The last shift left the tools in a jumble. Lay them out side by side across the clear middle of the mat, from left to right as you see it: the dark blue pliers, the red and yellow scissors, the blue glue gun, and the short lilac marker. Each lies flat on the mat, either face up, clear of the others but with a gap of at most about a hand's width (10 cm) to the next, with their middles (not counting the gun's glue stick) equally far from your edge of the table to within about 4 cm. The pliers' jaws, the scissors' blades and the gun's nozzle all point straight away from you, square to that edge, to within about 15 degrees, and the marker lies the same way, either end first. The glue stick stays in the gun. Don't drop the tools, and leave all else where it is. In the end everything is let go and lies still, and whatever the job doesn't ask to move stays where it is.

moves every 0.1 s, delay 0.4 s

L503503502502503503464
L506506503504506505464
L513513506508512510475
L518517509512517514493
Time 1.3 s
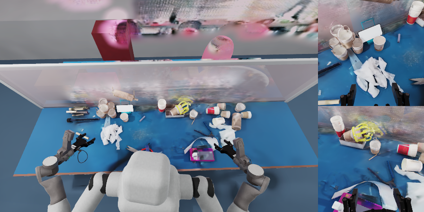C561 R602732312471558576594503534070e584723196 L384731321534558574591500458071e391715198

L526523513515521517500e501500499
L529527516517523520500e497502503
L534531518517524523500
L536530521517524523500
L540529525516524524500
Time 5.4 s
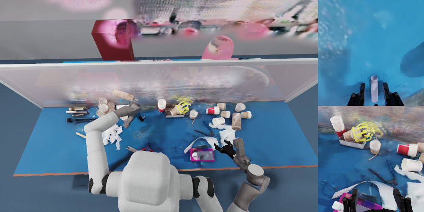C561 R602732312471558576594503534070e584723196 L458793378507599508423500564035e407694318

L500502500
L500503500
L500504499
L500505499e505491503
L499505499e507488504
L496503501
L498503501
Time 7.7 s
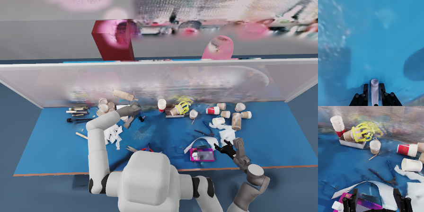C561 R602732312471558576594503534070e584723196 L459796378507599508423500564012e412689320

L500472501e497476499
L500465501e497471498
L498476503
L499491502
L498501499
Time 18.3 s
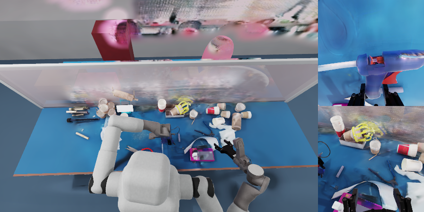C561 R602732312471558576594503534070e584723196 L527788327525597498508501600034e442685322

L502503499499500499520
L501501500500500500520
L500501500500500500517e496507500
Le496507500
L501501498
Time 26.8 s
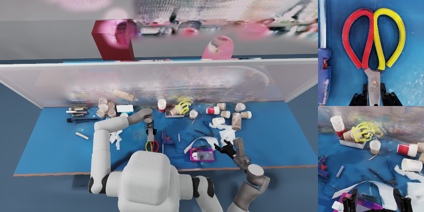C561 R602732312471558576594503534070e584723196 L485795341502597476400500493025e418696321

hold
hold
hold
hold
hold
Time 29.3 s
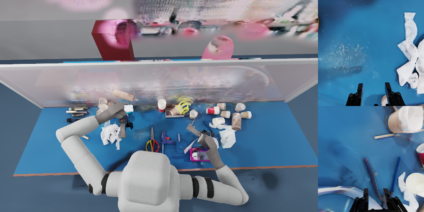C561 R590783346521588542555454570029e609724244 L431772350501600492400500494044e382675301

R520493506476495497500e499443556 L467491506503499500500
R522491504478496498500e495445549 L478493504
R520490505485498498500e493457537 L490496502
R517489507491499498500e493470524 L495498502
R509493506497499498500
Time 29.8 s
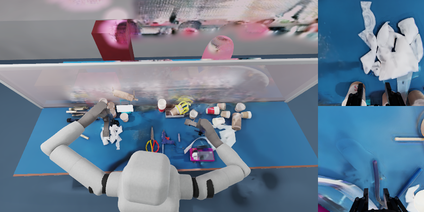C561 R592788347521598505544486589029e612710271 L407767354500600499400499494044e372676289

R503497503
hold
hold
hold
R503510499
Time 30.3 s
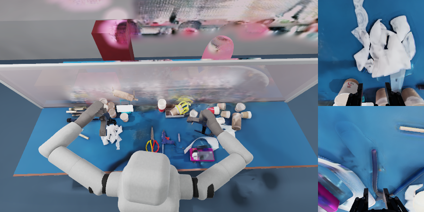C561 R597785348522597490542500591029e610697283 L404766355500600499400500494044e371676287

R505520497
R505525495
R503523497
R501513499e497498504
R499505499e499495504
R501499501
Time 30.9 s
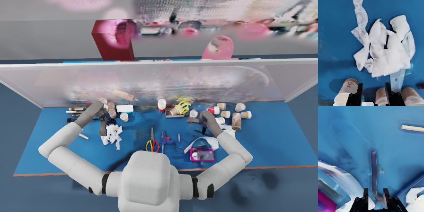C561 R599791347522597490542499591029e610698283 L404766355500600499400500494044e371676287

hold
hold
hold
R500501500
R500502500
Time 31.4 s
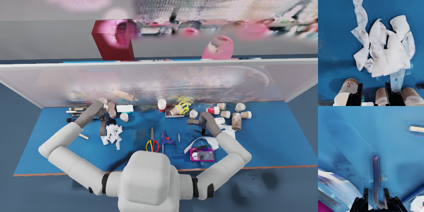C561 R599794347522597490542500591029e609699284 L404766355500600500400500494044e371676287

R500503500
R500503500
R500503500e499493504
R500504499e499492505
R500500500500500500500
hold
R500499500
hold
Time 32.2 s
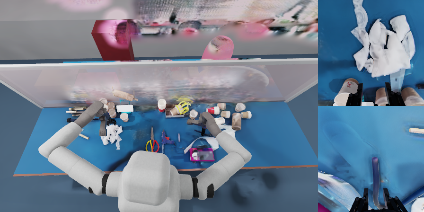C561 R599795347521597490543500590029e609698285 L404766355500600500400500494044e371676287

R500499500500500500471
R500500499500500500471
R500500499500500500483
R500500499500500500490
R500492499500500500490
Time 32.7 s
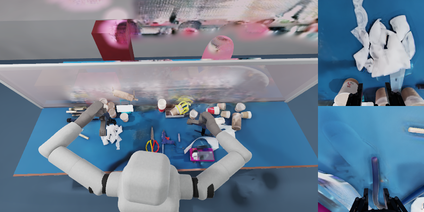C561 R599795347521597490543500590018e609697285 L404766355500600500400500494044e371676287

R500484500500500500490
R500472502
R500465502e504477497
R500477503e502482499
R502490504
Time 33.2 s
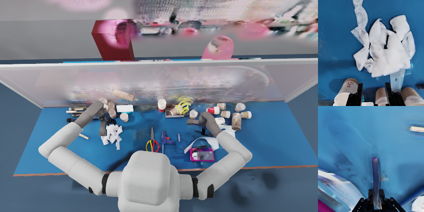C561 R598792346521597489543501590012e609695285 L404766355500600500400500494044e371676287

hold
hold
hold
hold
R493499500500497501490
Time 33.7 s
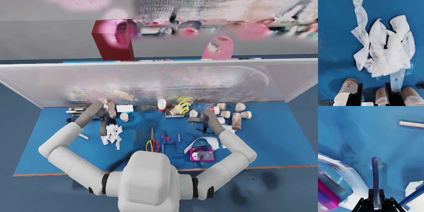C561 R599784347522597490543500590012e611690284 L404766355500600500400500494044e371676287

R486499498500494502490
R471499496501487504490
R461499495502481505490
R448498494502476505490e498493504
R441497494502473505490e495492509
R437496492501471505490
R438497492502471504490
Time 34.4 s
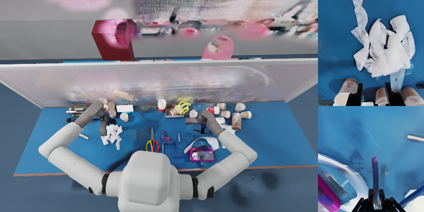C561 R589784346518598494527501596012e610689284 L404766355500600500400500494044e371676287

R438498492502471503490
R437498491502470503490
R437498491502470502490
R437498491502471501490
R437499491502471500490
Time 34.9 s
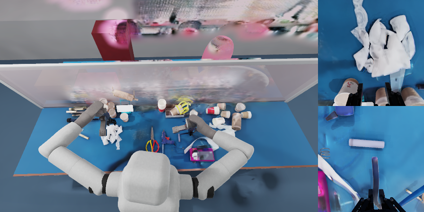C561 R559783343511599505479497598012e606687290 L404766355500600500400500494044e371676287

R437499491502471500490
R437499490502471499490
R438499491503472499490
R438500491503472498490
R438501491503472498490
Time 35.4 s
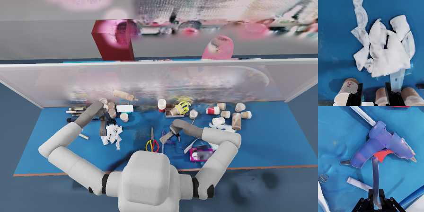C561 R528782340505599513434494574012e593687303 L404766355500600500400500494044e371676287

R438502491502473498490e444493520
R438502492502474497490e441493516
R439501494504474496490
R438502492504474497490
R443506492503477497490
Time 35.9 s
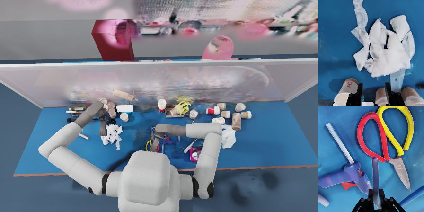C561 R497782336499598518406493534012e571686315 L404766355500600500400500494044e371676287

R447510492503480497490
R461517494502485498490
R472522495501489499490
R488524498500495499490e488524496
R495522498e496526497
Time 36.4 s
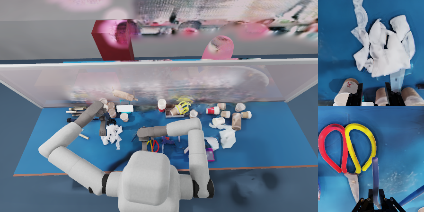C561 R468784334497597523400499491012e546687319 L404766355500600500400500494044e371676287

R499516497
R499509498
R499504500500500500521
R499502500500500500521
R499501499500500500517e502507499
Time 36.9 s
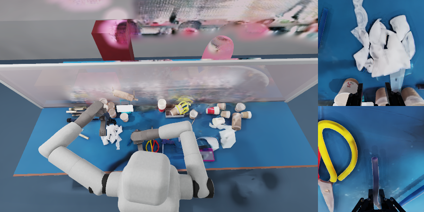C561 R461794333496597523402500482012e537694318 L404766355500600500400500494044e371676287

Re502507499
R499501498
hold
hold
hold
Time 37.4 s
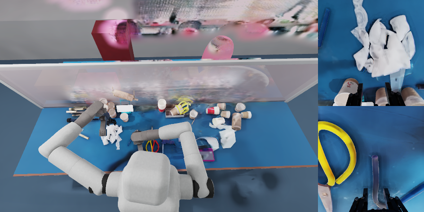C561 R461795333496597524402500482031e537696318 L404766355500600500400500494044e371676287

hold
R500495500
R500490500
R504480500
R508474501500501500500
R521471504499503500514
R532472506498504501514
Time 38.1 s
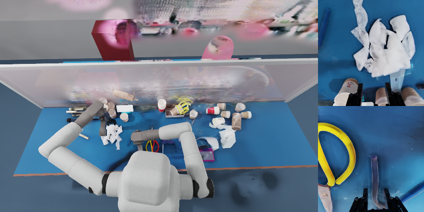C561 R461793333496597523402500482031e539695318 L404766355500600500400500494044e371676287

R547477509497506501510
R556482509496507501500
R562485509496507500500
R562485509496508501500e556477489
R562485508496508501500e554476484
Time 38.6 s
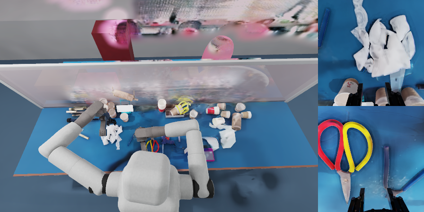C561 R473781334496598520401499487044e552688318 L404766355500600500400500494044e371676287

R564485510496508499500
R563485509496508499500
R563486509496508500500
R563486508496508500500
R563486509496509500500
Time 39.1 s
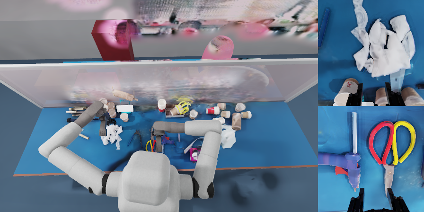C561 R504774337497599512400497500045e578679312 L404766355500600500400500494044e371676287

R562486509496509499500
R563486509496509499500e530490468
R556487509497508499500e524490472
R550488509498507499500
R535492506498505500500
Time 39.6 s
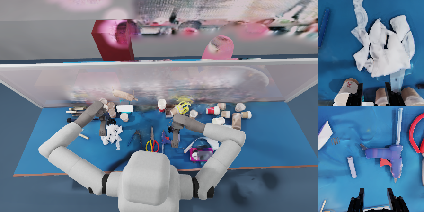C561 R535767340499600504401498513045e599675298 L404766355500600500400500494044e371676287

R524495504499504500500
R511498501e501492496
R504500500e499492499
hold
hold
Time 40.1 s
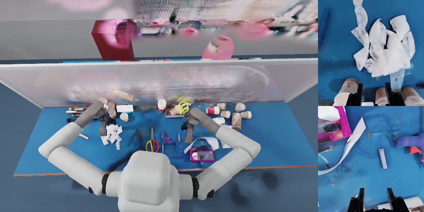C561 R555762342500600500403500523045e607673287 L404766355500600500400500494044e371676287

hold
hold
hold
hold
hold
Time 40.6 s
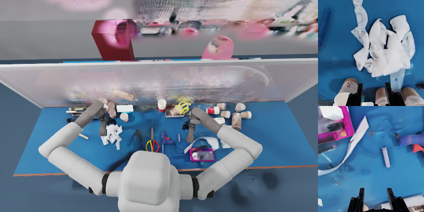C561 R557762342500600500403500523045e607671286 L404766355500600500400500494044e371676287

hold
hold
hold
hold
hold
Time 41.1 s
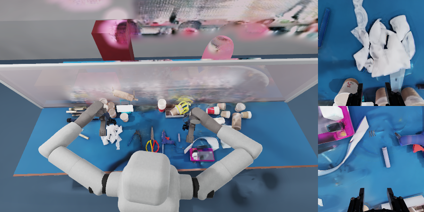C561 R557762342500600500403500524045e607671286 L404766355500600500400500494044e371676287

hold
hold
hold
hold
hold
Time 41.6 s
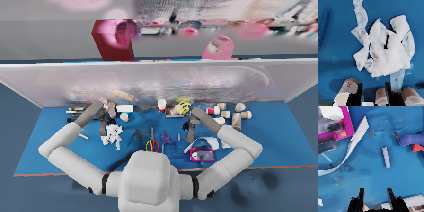C561 R557762342500600500403500524045e607671286 L404766355500600500400500494044e371676287

done
